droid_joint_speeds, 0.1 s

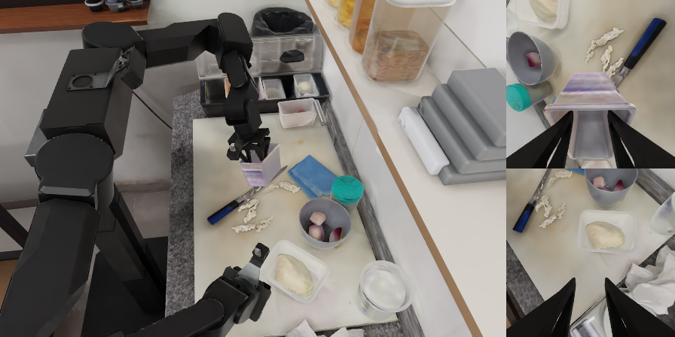R joints -74 90 99 -116 -69 21 30, 304 -329 167, 36 46 -81, 78 -62 -1, 38. L joints 76 -30 -90 114 51 -30 -66, 352 23 175, 24 -30 -92, -83 42 -35, 46. Camera 266 -625 922, 7 64 -77, 99 -12 0

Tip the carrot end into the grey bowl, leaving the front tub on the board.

[0.00, 0.00, 0.00, 0.00, 0.00, 0.00, 0.00, 0.62, 0.06, -0.03, -0.13, 0.04, 0.09, 0.01, -0.14, 0.35]
